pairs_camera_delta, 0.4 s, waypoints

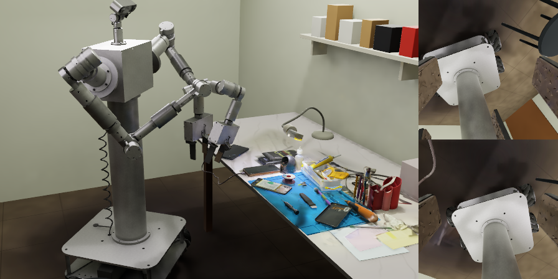R -43 59 1988, 0 94 34, -56 28 -78, 78. L 16 82 1923, -37 91 20, -47 0 -88, 78. Base. Camera 839, 0 -94 -34

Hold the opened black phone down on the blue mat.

R: position x=+0 y=+0 z=+0 rotation rx=+0.0 ry=+0.0 rz=-0.1 | L: grip=-1 | base forward=+19 left=-2 turn_left=+0.0
